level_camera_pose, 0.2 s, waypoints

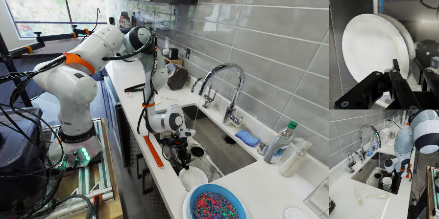R 157 752 570, 24 82 -52, -33 57 75, 26. Camera 774, 3 55 83, 100 -5 0
R539688392524582448467557575026

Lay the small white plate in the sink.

R539677393524582448467557575026
